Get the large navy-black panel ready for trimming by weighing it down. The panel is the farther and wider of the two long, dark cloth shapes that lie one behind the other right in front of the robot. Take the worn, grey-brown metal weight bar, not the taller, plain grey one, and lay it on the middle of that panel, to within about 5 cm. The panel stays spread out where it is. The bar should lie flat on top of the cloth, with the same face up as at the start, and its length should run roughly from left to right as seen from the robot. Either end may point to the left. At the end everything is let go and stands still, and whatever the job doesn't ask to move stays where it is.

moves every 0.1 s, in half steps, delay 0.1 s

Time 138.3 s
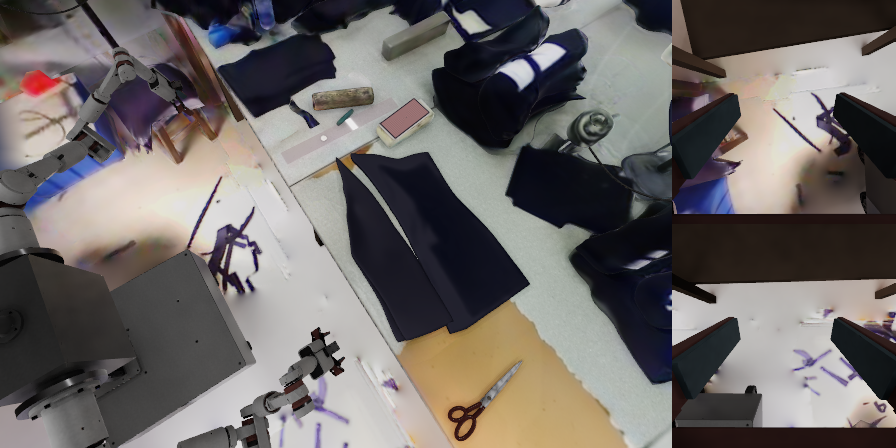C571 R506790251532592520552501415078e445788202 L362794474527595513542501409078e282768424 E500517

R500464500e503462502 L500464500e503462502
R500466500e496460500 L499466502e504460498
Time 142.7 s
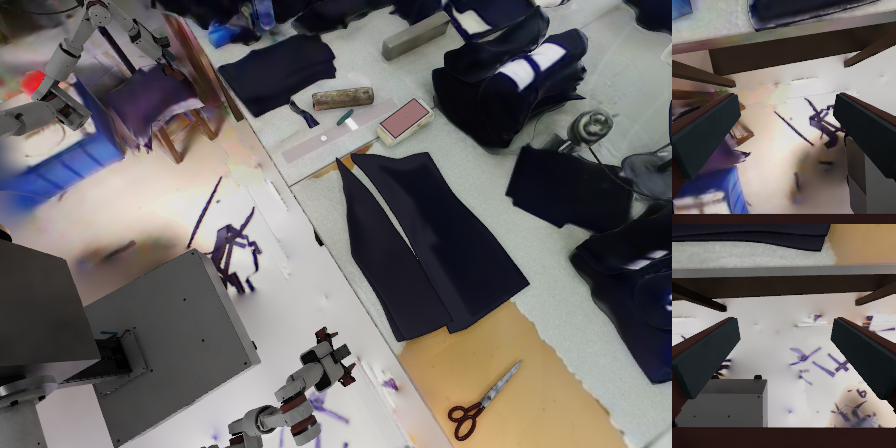C571 R513744248533592520550501413078e450742201 L375748475527595512539501408078e293721427 E500517

B519493492
B519493492
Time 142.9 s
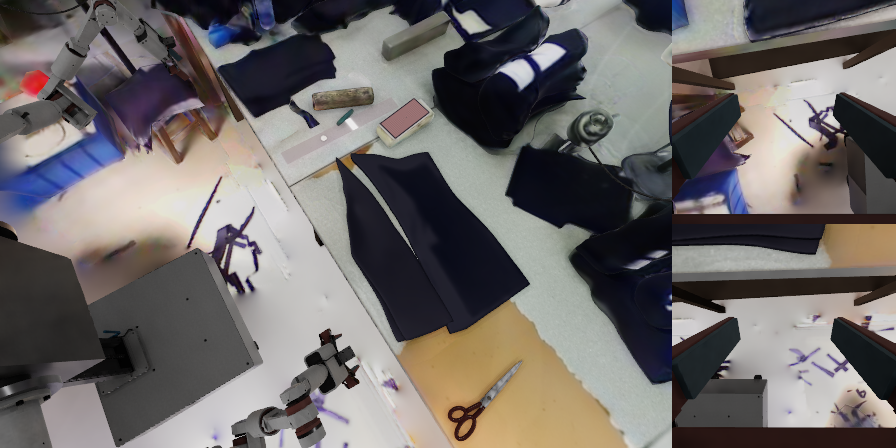C571 R516744247533592519549501413078e453742200 L380748475527595512538501408078e298721428 E500517

B519494492
B519494492
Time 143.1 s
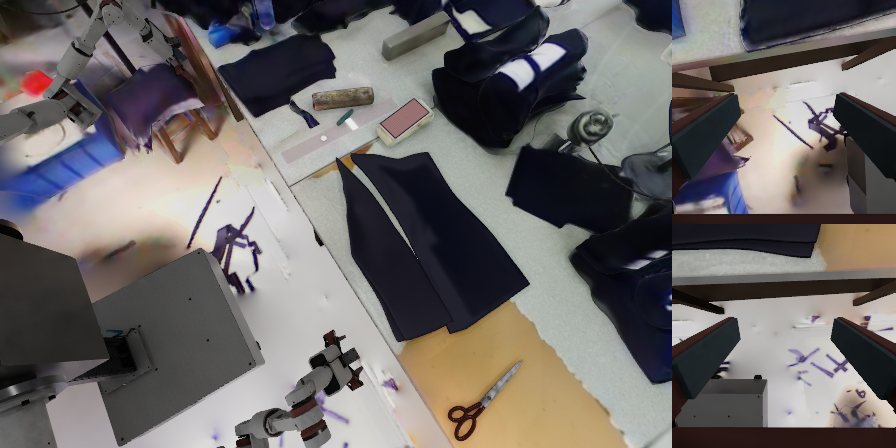C571 R518744246533592519549501413078e455742200 L383748475527595512538501407078e301721428 E500517

B519494492
B518494492
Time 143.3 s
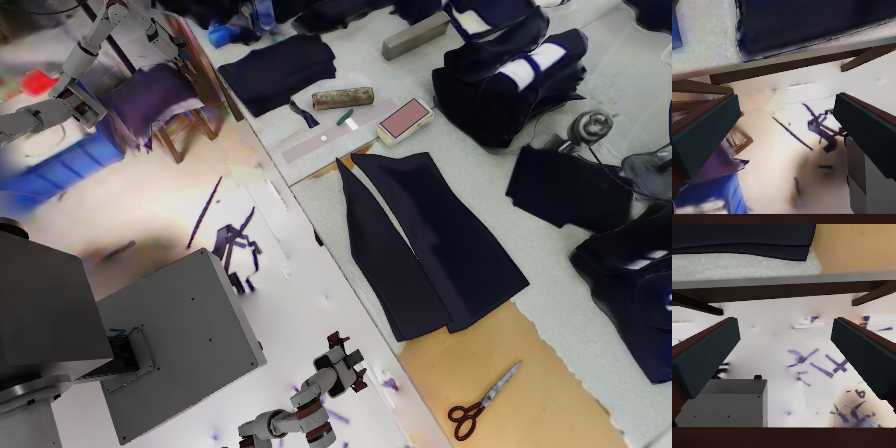C571 R520744245533592519548501412078e457742199 L387748476527595512537501407078e305721429 E500517

B518494491
B518494491
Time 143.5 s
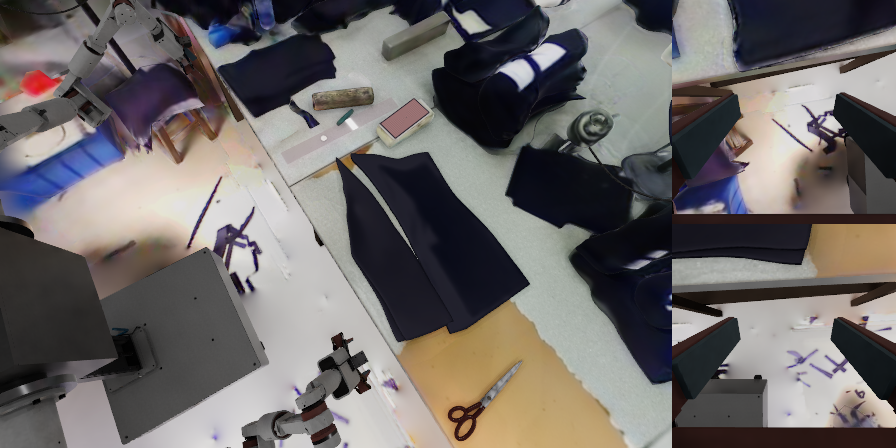C571 R522744244533592519547501412078e458742199 L391748476527595511536501407078e309721430 E500517

B519494491
B519494492
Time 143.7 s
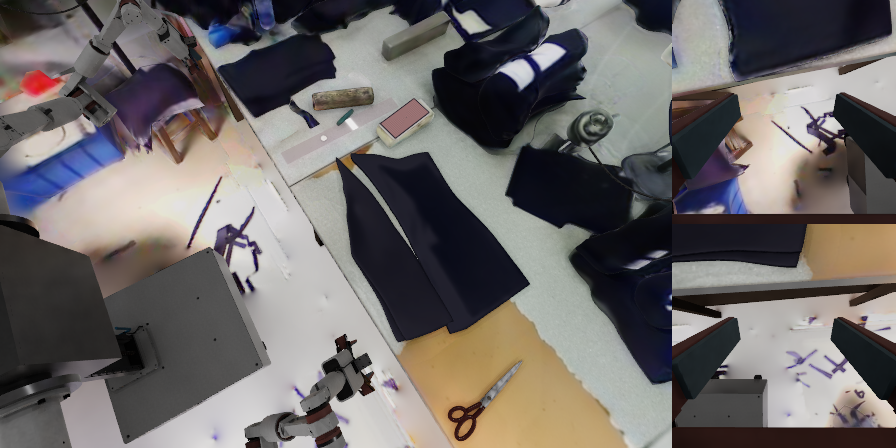C571 R524744243533592518546501411078e460742198 L395748476528595511536501407078e313721430 E500517

B519494492
B519493492
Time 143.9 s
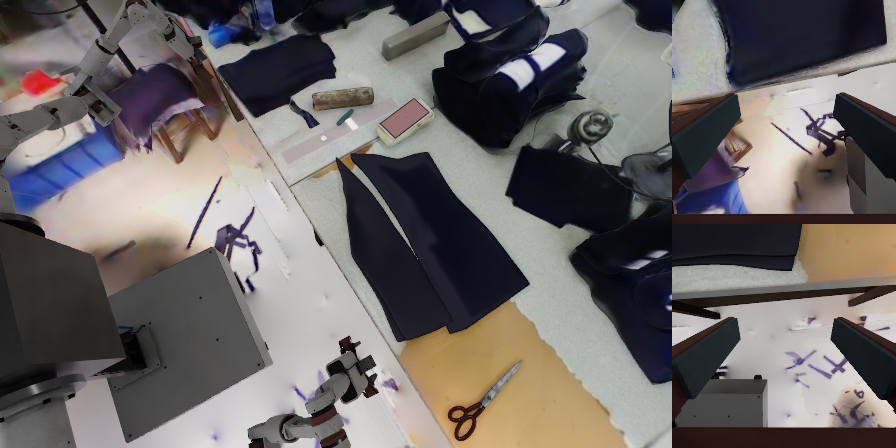C571 R527744242533592518546501411078e462742198 L400748476528595511535501406078e316721431 E500517

B519493492
B519493491
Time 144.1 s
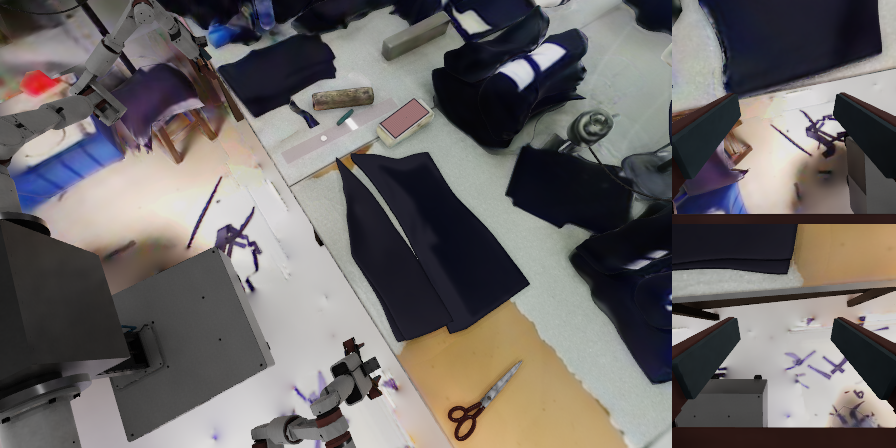C571 R530744241534592518545501411078e465742197 L405748476528595511534501406078e321721432 E500517

B519494491
B519494492
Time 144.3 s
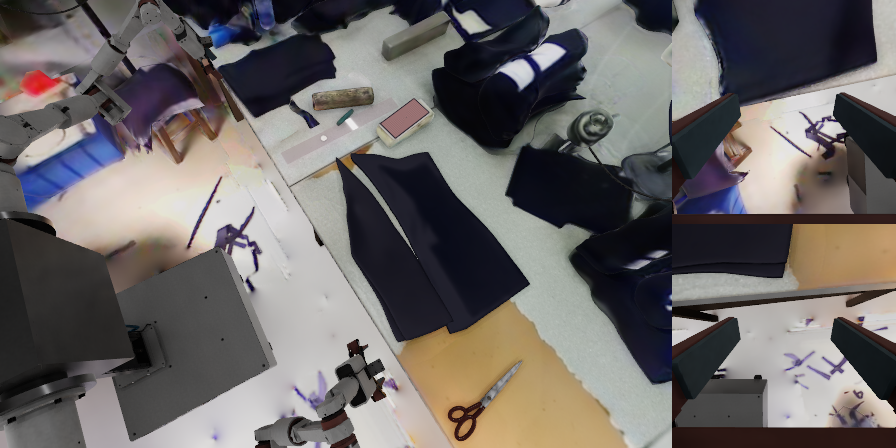C571 R531744240534592517544501410078e466742197 L408748475528595511533501406078e324721432 E500517

B519494491
B519494492
